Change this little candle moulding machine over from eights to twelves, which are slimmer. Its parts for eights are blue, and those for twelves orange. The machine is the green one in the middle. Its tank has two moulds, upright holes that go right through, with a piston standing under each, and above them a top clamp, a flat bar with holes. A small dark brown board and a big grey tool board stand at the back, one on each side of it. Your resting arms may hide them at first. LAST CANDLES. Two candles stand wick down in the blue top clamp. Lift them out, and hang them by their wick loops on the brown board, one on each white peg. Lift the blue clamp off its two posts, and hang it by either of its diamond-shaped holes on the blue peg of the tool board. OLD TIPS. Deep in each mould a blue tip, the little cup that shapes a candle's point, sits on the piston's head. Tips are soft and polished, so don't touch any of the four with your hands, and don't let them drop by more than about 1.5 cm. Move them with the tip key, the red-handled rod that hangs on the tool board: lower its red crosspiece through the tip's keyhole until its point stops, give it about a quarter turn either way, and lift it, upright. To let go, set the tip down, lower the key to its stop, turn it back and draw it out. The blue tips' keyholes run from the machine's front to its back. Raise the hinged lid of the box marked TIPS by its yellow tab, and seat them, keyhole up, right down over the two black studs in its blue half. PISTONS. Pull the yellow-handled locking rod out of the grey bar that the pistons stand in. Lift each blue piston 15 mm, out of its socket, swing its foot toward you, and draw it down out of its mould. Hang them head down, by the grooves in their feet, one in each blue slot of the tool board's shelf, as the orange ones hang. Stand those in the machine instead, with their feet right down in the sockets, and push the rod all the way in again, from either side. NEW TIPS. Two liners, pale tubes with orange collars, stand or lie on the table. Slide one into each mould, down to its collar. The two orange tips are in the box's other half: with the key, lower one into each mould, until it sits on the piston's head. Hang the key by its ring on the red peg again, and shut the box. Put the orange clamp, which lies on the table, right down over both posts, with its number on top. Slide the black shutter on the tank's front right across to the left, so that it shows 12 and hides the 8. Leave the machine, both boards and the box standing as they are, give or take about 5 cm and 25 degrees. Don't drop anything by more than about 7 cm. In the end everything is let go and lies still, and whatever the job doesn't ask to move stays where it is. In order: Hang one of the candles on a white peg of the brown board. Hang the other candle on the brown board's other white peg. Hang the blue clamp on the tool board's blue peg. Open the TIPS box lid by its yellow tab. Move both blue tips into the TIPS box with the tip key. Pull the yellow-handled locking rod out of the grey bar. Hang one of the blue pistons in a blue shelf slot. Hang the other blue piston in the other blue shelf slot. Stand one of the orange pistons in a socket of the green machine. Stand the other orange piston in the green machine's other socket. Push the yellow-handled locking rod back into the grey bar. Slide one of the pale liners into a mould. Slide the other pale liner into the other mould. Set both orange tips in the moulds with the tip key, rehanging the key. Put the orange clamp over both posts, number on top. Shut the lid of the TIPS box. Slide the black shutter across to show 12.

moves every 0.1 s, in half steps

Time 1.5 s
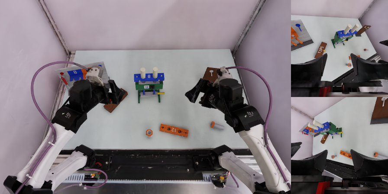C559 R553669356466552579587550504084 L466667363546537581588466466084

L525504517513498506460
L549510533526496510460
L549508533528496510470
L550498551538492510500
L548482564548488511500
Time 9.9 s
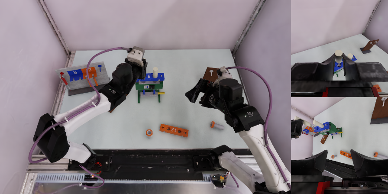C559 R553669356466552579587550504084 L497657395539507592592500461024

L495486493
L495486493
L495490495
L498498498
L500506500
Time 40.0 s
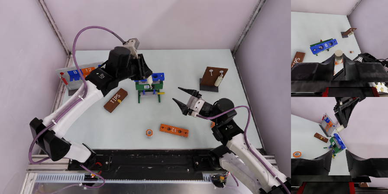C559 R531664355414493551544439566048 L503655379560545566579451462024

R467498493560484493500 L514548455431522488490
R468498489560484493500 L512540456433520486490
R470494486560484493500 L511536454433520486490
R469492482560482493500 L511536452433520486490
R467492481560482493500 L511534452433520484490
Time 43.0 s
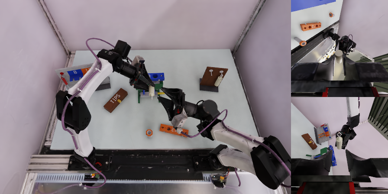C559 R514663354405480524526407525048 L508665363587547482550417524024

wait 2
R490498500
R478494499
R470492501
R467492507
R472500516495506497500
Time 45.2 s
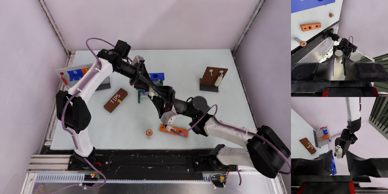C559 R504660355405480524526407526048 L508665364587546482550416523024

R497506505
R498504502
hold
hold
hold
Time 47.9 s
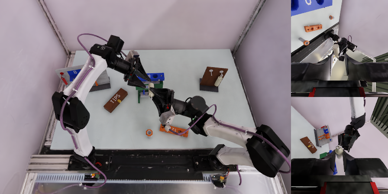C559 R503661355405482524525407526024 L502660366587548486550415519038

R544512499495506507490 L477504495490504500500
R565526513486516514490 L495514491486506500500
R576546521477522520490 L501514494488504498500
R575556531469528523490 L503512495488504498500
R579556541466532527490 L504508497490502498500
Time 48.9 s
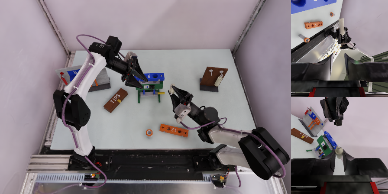C559 R529673367426472561557426535024 L499660366587547482550416523038

R587554543465538534490
R589550539467538533490
R591550539467538535490
R589554537467538533490
R587560538465536534490
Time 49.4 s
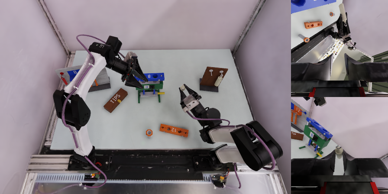C559 R544681376447474581577444532024 L499660365587546482550416523038

R586560536465536534490
R588560535465536534490
R586564534464536532490
R584568534462536532490
R582574536460536530490
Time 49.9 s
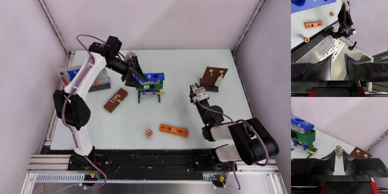C559 R559688383472481594591465521024 L499660365587546482550416523038

R583576540460536530490
R581570542460536532490
R580566545462536532490
R579566541462536532490
R579570541460536532490
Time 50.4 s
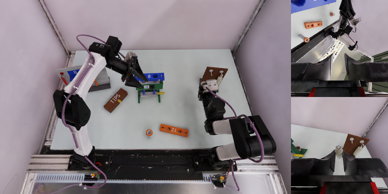C559 R575696391496497600599484503024 L499660365587546482550416523038

R575574539460534530490
R568570536464530528490
R553564526469524523490
R536556525476516516490
R524544527481510511490
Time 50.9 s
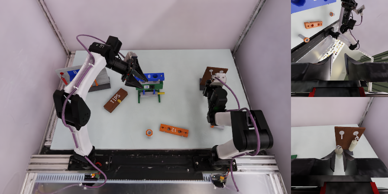C559 R586703397511512599599497489024 L499660365587546482550416523038

R517534530487508508490
R513524522491506505490
R509518519494504503490
R509516517494502503490
R507516521
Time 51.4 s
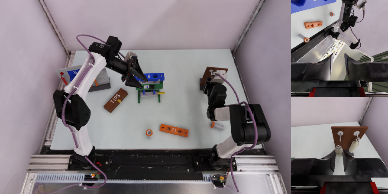C559 R587706401513516598599499487024 L499660365587546482550416523038

R507514521
R505514521
R505516518
R504514512
R501514506
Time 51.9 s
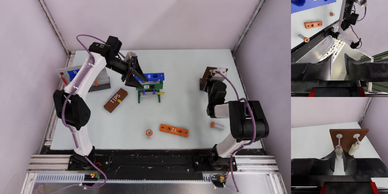C559 R588706405514517597599500485024 L499660365587546482550416523038

R498514502
R498512502
R498512502
R500512502
R500508502
R500504502
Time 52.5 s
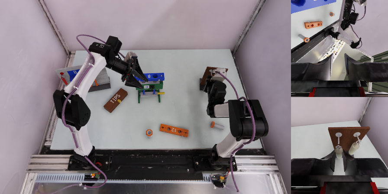C559 R589708405515519597599500485024 L499660365587546482550416523038

hold
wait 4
R500498502
R501496504502502500490
R501496506
R501496508
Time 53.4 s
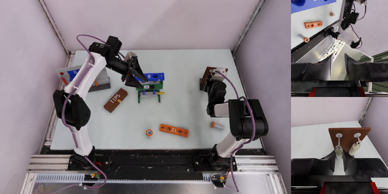C559 R589708406514519597599500485024 L499660365587546482550416523038

R501496508
R501494510
R501494510
R501496510502502502490
R501498510
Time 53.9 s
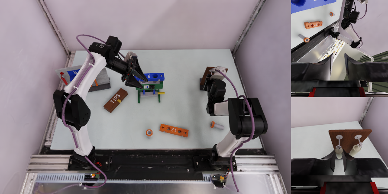C559 R589707407514518597599500485024 L499660365587546482550416523038

R503498510
R504498514
R504500516
R507504517
R506506515
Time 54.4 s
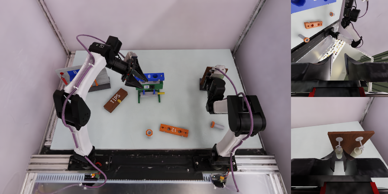C559 R589708410515519597599501485024 L499660365587546482550416523038

R505504509
R503500504
hold
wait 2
R500498500502500500515
R500498500502500500515
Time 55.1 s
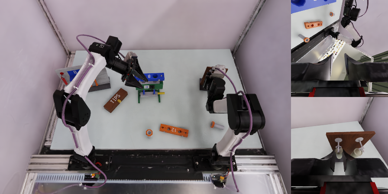C559 R590709411515518597599501484030 L499660365587546482550416523038

R500498500500500500514
hold
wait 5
R496498476
R493496455
R486488433498496500500
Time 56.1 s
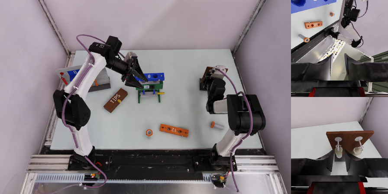C559 R590708410515518597599501484037 L499660366587547482550416523038

R480482418498494498500
R464470435493478495500
R446472449489464492500
R434480465480452487500
R429490472475446483500
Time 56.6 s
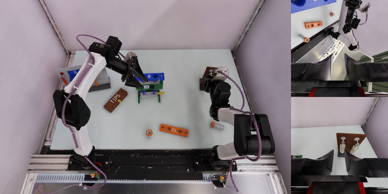C559 R584698400502516599600499498037 L499660366587547482550416523038

R426490481473444482500
R427480487477442481500
R427474485479442481500
R428476480479440481500
R428478478477440483500
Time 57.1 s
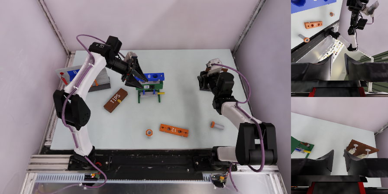C559 R572690400473526593595492530037 L499660366587547482550416523038

R430478476479440483500
R429482474479440483500
R431488472479440483500
R431498472477440483500
R431508470475440483500
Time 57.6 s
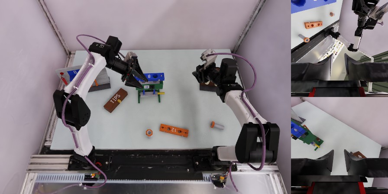C559 R562680400449534579581487558037 L499660366587547482550416523038

R427514469475440483500
R424514465475438483500
R424514463475438483500
R428514462478438485500
R429518460476438485500
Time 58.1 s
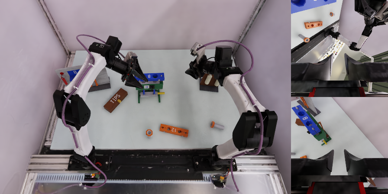C559 R551677400431546556557486581037 L499660366587547482550416523038

R429520456476438485500
R431520456476438487500
R430520452476438487500
R436518449476440489500
R444518448476446489500
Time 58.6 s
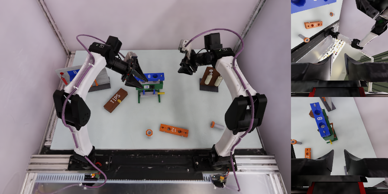C559 R540676400422555530528488595037 L499660366587547482550416523038

R454518446476452491500
R468518446477466495500
R472516450479470497500
R472514452480474499500
R468506460482472499500
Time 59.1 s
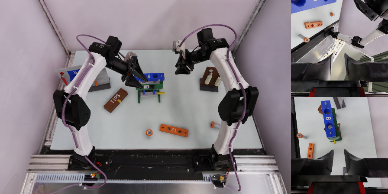C559 R536677398422561515513491599037 L499660366587547482550416523038

R466508461482472501500
R468508460480472499500
R471510458480476501500
R478508459482480501500
R483510456482486503500
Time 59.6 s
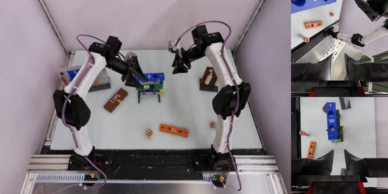C559 R532676397423563505501494600037 L499660366587547482550416523038

R486508460484488504500
R487506466486490504500
R485506468486492504500
R485506470486492504500
R486506474486492504500
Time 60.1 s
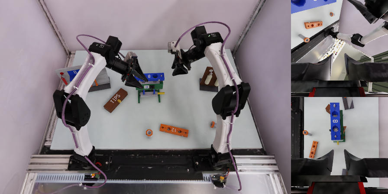C559 R531677395422563501498497600037 L499660366587547482550416523038

R491506481490494503500
R495504491494498503500
hold
hold
hold
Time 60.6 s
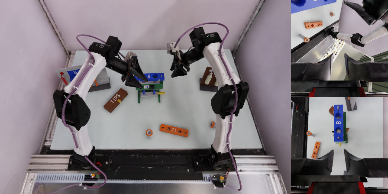C559 R530677393421561497496500600037 L499660366587547482550416523038

hold
R502500500500502500521
R502500500500500500521
R502500502500500500515
R502496502
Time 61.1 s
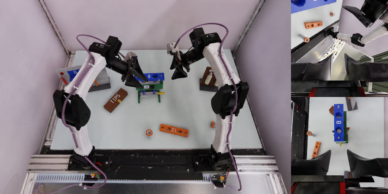C559 R530678393421562496496501600058 L499660366587547482550416523038

R502496502
R500496502
R502496502
R484496500
R465498497
R451498497
R441498497
R447502498
R458504502
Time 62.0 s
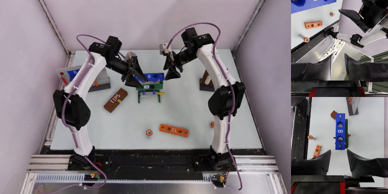C559 R521677391420560495494501600058 L499660366587547482550416523038

R468506505
R481506507501504496500
R485508506501504496500
R487508506503504495500
R485510508503504495500
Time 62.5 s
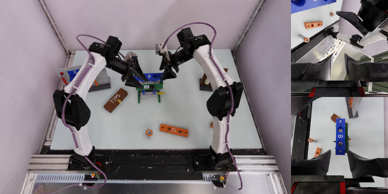C559 R517676391420559495494501600058 L499660366587547482550416523038

R483510507503504493500
R483510507501504494500
R487510508501504494500
R494512511503506493500
R498512514503506493500
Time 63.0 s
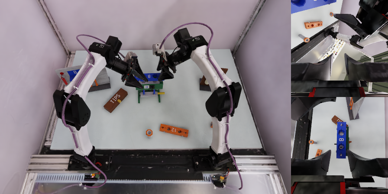C559 R513676390419559494494501600058 L499660366587547482550416523038

R500512514505506493500
R502514512503504491500
R503514510503504491500
R503512508503504491500
R501510506501502494500
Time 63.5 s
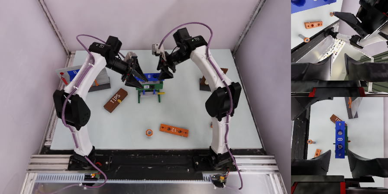C559 R513677391420560496495500600058 L499660366587547482550416523038

R501508506
R500506502
R500504502
hold
hold
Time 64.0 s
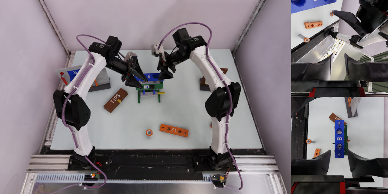C559 R514678392422562497496500600058 L499660366587547482550416523038

hold
hold
R500494500
R500492498
R500494498
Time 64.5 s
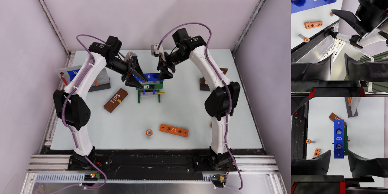C559 R513678392422562497496500600058 L499660366587547482550416523038

R500496498
R500496498
R500496498
hold
hold
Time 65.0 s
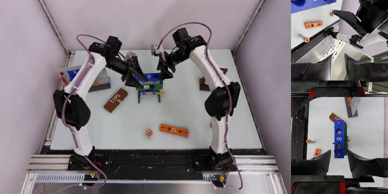C559 R514678392422562497496500600058 L499660366587547482550416523038

hold
R492508499
R484516498
R476522500
R469530499
R478524499
R480522503
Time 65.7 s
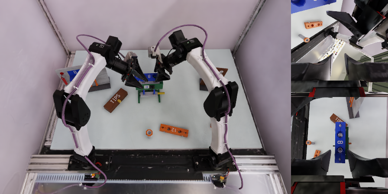C559 R510680391421562495494501600058 L499660366587547482550416523038

R485518506
R484520504
R484524502
R482524503
R484524504
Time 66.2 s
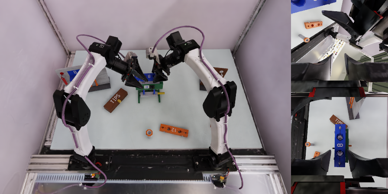C559 R507682391421561495494500600058 L499660366587547482550416523038

R488522504
R493522505
R497518505
R499514506
R501514504
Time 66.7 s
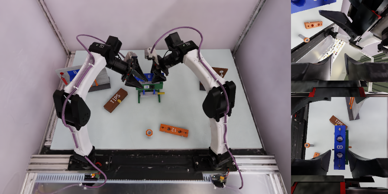C559 R506683391421561495494500600058 L499660366587547482550416523038

R501514504
R501514504
R501512504
R500508502
hold
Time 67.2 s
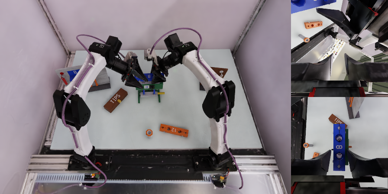C559 R506685391422562496495501600058 L499660366587547482550416523038

hold
R500494500
R502494500
R502494498
R500494498
R500494498
R502494498
R500494498
R500494498500500502460
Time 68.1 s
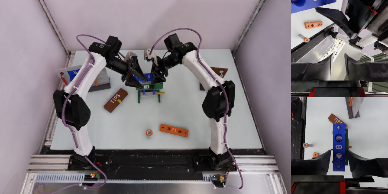C559 R506685392422562496496500600058 L499660366587547482550416523038

R500494498500500502460
R500494498500502502460
R502496500502502502463
R502494500502500502463
R500496500500500502463
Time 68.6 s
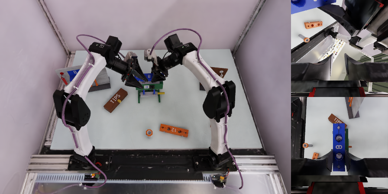C559 R506685391421562497496500600038 L499660366587547482550416523038

R500496500
R500496500
R500490500
R500486500
R500480500
R500476500500500500490
R498470502
R498472502
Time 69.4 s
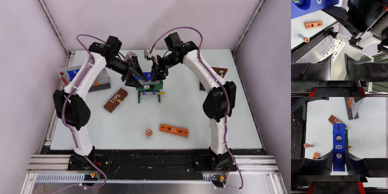C559 R506683391421562497496500600038 L499660366587547482550416523038

R498478500
R500488500
R500490500495498497490
R498488502
R497490505
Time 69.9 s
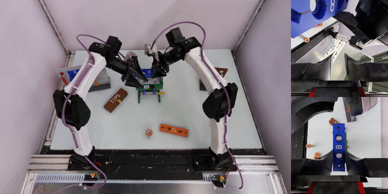C559 R506675391420561499496497600038 L499660366587547482550416523038

R499500504493500497490
R498506502491500495490
R498506502491498495490
R497510505491498495490
R497516505491498495490
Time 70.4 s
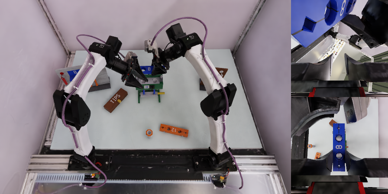C559 R506671391420561499496497600038 L499660366587547482550416523038

R498526502491498495490
R498526502493498497490
R497524505495498497490
R497524507
R497524505
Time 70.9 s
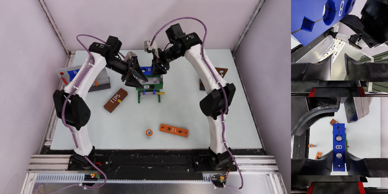C559 R506672391421562497496500600038 L499660366587547482550416523038

R497520505
R498506502
R500494500
R500492500
R500492500
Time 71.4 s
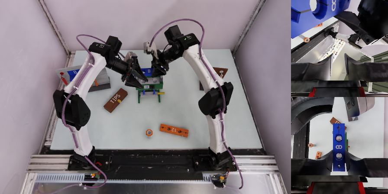C559 R506675392422562496495501600038 L499660366587547482550416523038

R498492500
R500494500
R500494500
hold
hold
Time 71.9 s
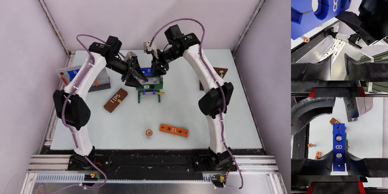C559 R506674392422562496495500600038 L499660366587547482550416523038

R499482492492506501490 L490504487515502508522
R500468484484510504490 L480506477530504514522
R500468474471518506490 L471508466543506520516
R501484464456524507490 L466514461550506525500
R501496453445528508490 L466524463553506528500
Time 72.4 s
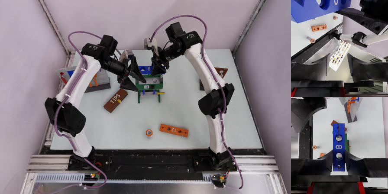C559 R506671390421561496503510599038 L495658361583555491555417506060

R502492447443530511490 L469534468551508531500
R500474447448532516490 L474540476551508533500
R499454452454532519490 L476540485551506533500
R497448456457532521490 L480540491553506532500
R496452458457532521490 L483538496553506532500
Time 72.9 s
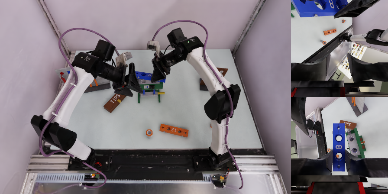C559 R506671381419558492518538591038 L491659354575566505566427481060

R496464458454532519490 L489534506555504532500
R496470460452534519490 L492534513555504532500
R496468462452534519490 L497534519555502532500
R497466464454534519490 L498532525555502532500
R499462464455532521490 L500530526555500532500
